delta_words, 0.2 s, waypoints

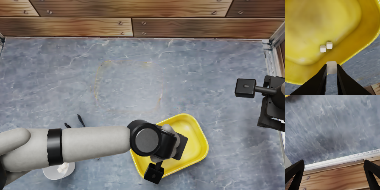R 315 570 157, 0 100 -1, 31 1 95, 89. L 39 659 93, -7 96 25, -92 -16 36, 14. Camera 777, -3 94 33, 100 3 0

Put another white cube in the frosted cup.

R right 0 L left 1 up 3 away 3 ccw 1 close 5
